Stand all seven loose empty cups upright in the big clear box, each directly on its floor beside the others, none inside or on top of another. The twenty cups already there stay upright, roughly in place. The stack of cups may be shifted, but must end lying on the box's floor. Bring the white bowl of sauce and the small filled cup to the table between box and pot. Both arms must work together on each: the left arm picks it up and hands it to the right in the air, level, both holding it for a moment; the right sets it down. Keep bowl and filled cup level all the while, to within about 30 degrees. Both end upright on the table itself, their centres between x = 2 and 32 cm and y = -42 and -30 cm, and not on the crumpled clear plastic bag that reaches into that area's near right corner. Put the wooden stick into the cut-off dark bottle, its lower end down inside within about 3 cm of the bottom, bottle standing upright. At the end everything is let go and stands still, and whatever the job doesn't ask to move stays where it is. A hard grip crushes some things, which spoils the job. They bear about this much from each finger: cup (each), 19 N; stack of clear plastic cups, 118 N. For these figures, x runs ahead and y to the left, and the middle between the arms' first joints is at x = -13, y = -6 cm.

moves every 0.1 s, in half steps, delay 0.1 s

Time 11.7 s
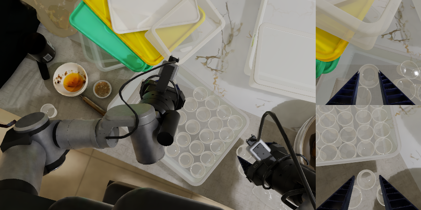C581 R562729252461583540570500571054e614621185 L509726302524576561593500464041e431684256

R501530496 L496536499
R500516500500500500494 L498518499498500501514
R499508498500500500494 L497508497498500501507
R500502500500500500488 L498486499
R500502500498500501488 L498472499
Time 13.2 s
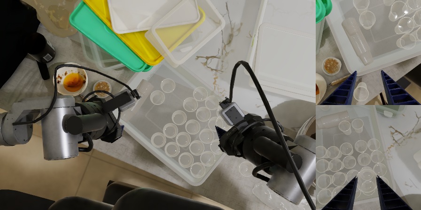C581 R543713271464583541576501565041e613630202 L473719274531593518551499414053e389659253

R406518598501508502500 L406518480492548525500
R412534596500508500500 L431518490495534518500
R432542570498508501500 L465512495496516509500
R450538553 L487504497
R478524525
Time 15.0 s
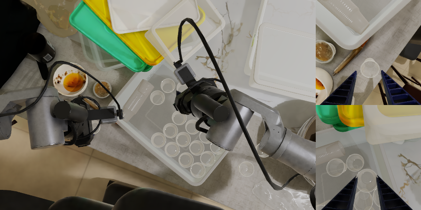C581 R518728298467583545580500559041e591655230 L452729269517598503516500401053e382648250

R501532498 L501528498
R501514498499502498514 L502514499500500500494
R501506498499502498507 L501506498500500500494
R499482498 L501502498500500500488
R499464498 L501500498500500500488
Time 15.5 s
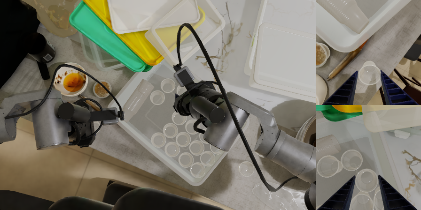C581 R518733297468584544581500559049e591657229 L452734269517599503516500401046e383651249

R527446468500492500506 L510472497500500500492
R553440434499484498506 L516442498
R571452408497478497500 L543408507
R572464398495476497500 L562390508
R581482393495478497500e565440395 L599416521503504497506
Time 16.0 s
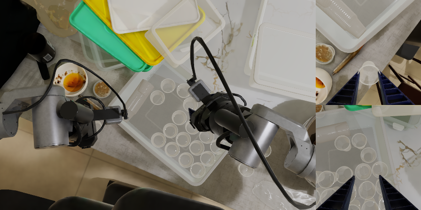C581 R529721283464585538573500568053e603646219 L457721268516599501517498402040e387650255

R580492391497476497500e553438388 L621452534504504499500
R581500387497478495500 L625498541
R582502389497478495500 L619528551e614512560
R582510389495478495500 L586542543e577496541
R584516390495478495500 L562538539
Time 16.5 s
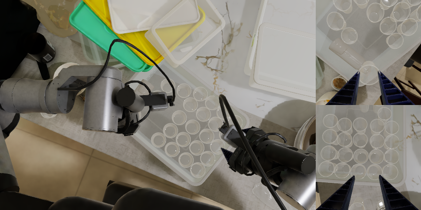C581 R550720255460587528556499583053e614627194 L485716277517599502515499401040e412657273

R567518409495484495500 L530524519
R554518430495490495500 L510506506
R527510464498494499500 Le496484507
R513504488 Le496484507
hold
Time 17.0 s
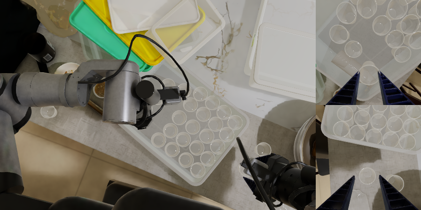C581 R563723238459589520545500589053e613614182 L491720280517599502515499401040e419657276

hold
hold
hold
hold
hold
hold
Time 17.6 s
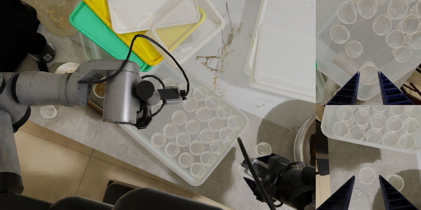C581 R563723238460589520545501589053e613614182 L491720280517599502515500401040e419656276

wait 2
R500516500 L498518501
R500530500 L496536501
R497544497 L495552497
R498548499 L499556496
R498540499 L498546494
R499528498 L497532495
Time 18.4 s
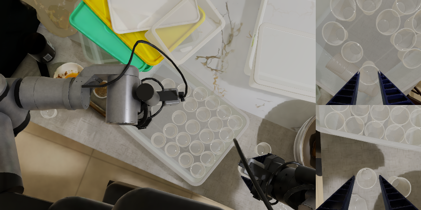C581 R563732238460589520545500589053e614620184 L491730281517599503515500401040e418659274

R499514498500502500494 L499516496499500498514
R498506499500500500494 L499506498499500498508
R496502499500500500488 L498484499
R496500499500500500488 L499466498
R490470503498498501492 L459450503502502499506
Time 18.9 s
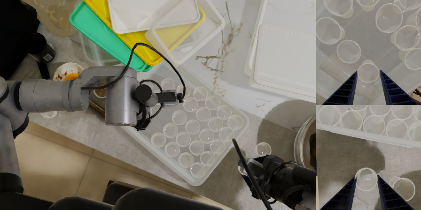C581 R564734238461590521546500589043e614622185 L490731280517599502516499401048e415659273

R485442506499498502495 L418442503502504499506
R468412534504494499500 L387454502501504502500
R449398549502492499500 L377466498500506500500
R421424575504488501506 L369484498500506500500
R407462591504484499500 L367494499500506500500
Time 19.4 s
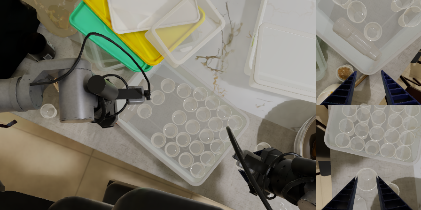C581 R556718244459590518543502590041e613619188 L466720281517598502512500401053e395644266

R396486597502484501500 L365502497
R399492602504486501500e465602625 L363504498501502502500
R400498599502486499500e447592624 L364510495501504502500
R399500600502486499500 L363516498499504502500e490386447
R402514599502488499500 L385518498e502420470
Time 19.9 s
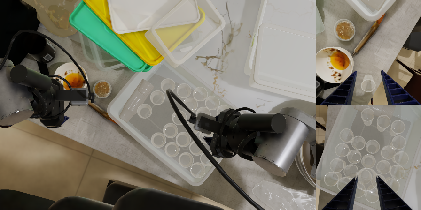C581 R530715268457589512530501595041e606640216 L433720281518598502506501400053e378617248

R405528592502488499500 L409518500499500502500
R427530574500490500500 L454510498
R445526558500492500500 L481504499
R475516532
R492504510
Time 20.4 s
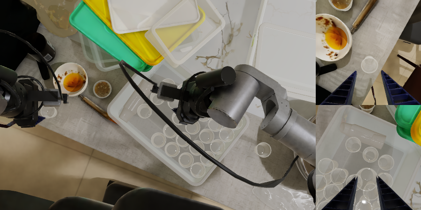C581 R511721285455589509521501598041e588649237 L418722281518598501505500400054e379607244

hold
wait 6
R498516499 L502516499
R495534495 L501532498
R496550493 L501544498
R497554495 L499548498
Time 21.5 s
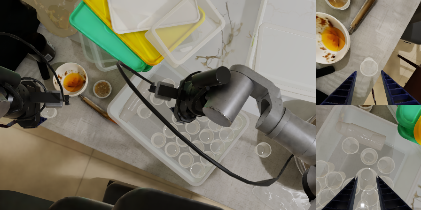C581 R510725286456589509521500598041e586652237 L418727281517598501505500400054e378610244

R499544498 L499538498
R499532498 L498528499
R502514499500502500514 L498514501500498500494
R499504498500500500507 L499506498500498500494
R499486498 L500502500500500500488
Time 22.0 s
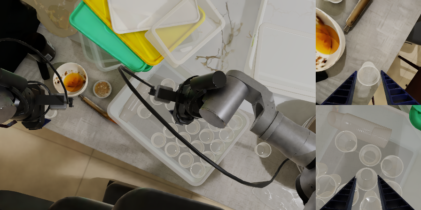C581 R510733286456589509521500598045e585656236 L418734281518598501505500400052e377618245

R499472498 L500502500500500500488
R526450489498504494506 L512478499500500500491
R553438475499508490507 L523454500500502500495
R583454461498512486500e556468462 L561430502
R598476449496514485500 L591422498502506499500
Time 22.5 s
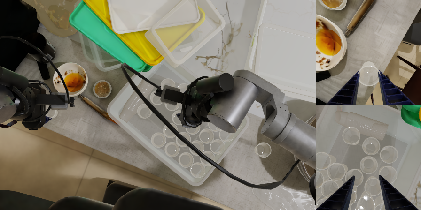C581 R517724282461592510525500597054e591649234 L422728280517599500506499400040e377616246

R607494442495516483500 L615428498502510499506
R607496442495516481500 L621440496502510499500
R606498440493516481500 L630462498503510497500
R607500444493516483500 L632480498503510497500
R607500444491516484500e537476436 L635492493501510498500e584622583
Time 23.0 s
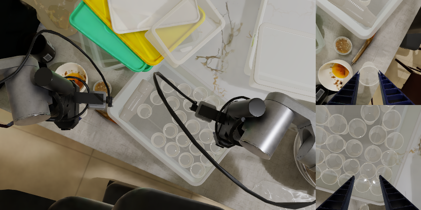C581 R545722269479597509539500592054e604642221 L450714278516599499501499400040e383629256

R607500442491516482500e533476437 L633496495501510498500e604606580
R605502443491516484500 L633502495501508498500
R607504442490516484500 L629506496502508499500
R585504454491512488500 L626518493500508500500
R561506465494510491500 L625528495500508500500
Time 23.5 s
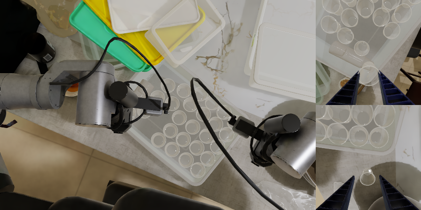C581 R570723256493600504551500586054e611634207 L480715276517598499494500400040e407651273

R530506481497506495500 L598526496
R511502493 L572520497502504501500e573498518
L535512501e536490511
L511502503
hold
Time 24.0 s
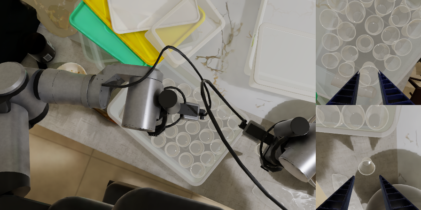C581 R578723252498600501555500584054e612632203 L502720275517598498489500401040e429656279

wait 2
R500516500 L501516504
R499532498 L501534504
R498546494 L500552500
R499550496 L499556498
R499540496 L499546496
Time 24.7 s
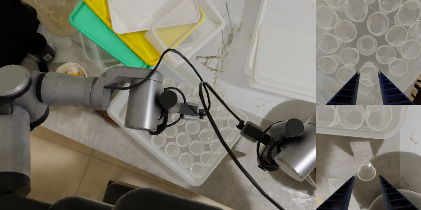C581 R578730252498600502555500584054e612635204 L503727276517598499489501401040e429658278

R499530496 L499532496
R499516498500500500494 L499516498498500501514
R501506498500500500494 L498506499498500501508
R500502500500500500488 L499486498
R499502498500500500488 L500470500
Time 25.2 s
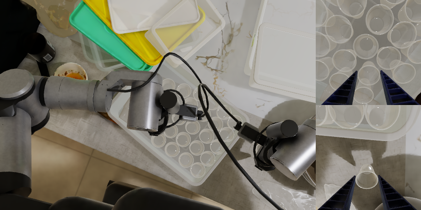C581 R577734252498600502555500584047e611638204 L502732275517599498489500401049e427660276

R494472500500502500491 L468452513504488491488
R486444502500504500500 L435440522506478484494
R457412516502516501500 L404452522507472479488
R430400519502526501500 L395462524508468475488
R396428528502534501507 L381482526508464477489
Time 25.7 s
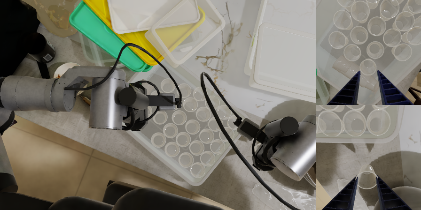C581 R572722252498600501563501577040e610636208 L488721280529596506507504400034e408652271

R375462529502542499500e449548601 L381492528510464477495
R362486527502544499500e430556610 L378500525513464478500e379410381
R365494530502546501500 L374504526513462480500e412386389
R369500527500546500500 L375508521513462480500
R369500529500546500500 L374510524514462482500
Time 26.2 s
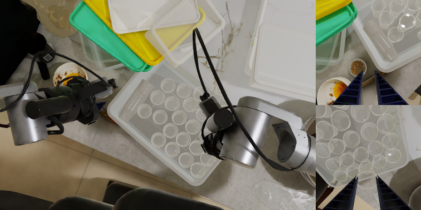C581 R539715258498600503590500544040e595644231 L459718290543585530541511410027e377631247

R367504528500546500500e392500585 L399514511509470487500
R369508529500548500500e389488573 L419516505506478492500
R373518530501548498500 L453512496503490495500
R375530528501548498500 L478510494e497498488
R399530519500538500500 L493504498
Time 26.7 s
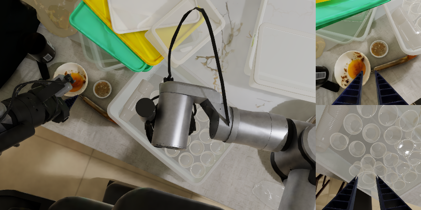C581 R505718265500600503600500501040e568647250 L440720293543578545559513421027e375613239

R424524516500528500500e429488519
R464512512500514500500e464480512
R491502506
hold
hold
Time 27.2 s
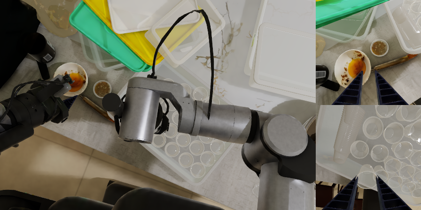C581 R492721268500600503599500484040e554648253 L440720293543578545559513421027e375615239

hold
R502518501 L505514503
R502536501 L510530506
R501550498 L514542513
R499554496e493516496 L517546516
R499544496e493510498 L510536514
R502532499 L507524511
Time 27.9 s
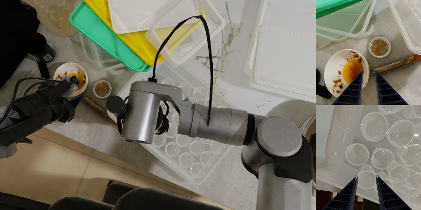C581 R492731268500600503599501484040e553651252 L442729295544578545559513420027e373626238

R500516500500500500514 L503510505501498502474
R499506498500500500508 L501502504500498500474
R498482499 L504498501500500500487
R498466499
R499422502500500500478 L506470500
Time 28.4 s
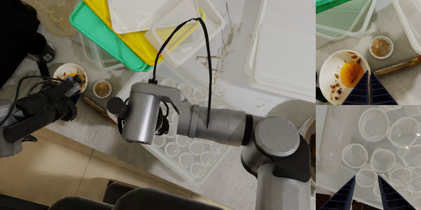C581 R492732268500600503599500484048e553650252 L442732296542578545560513421005e373629238

R499388502500500500478 L510444497499504498500
R511376518505480503488 L541430485500516500496
R528382528507462504500e540416510 L570428469501524502496
R551422542508442508500e562432498 L595434462502532499496
R562456552509426512500 L599448461502534499496
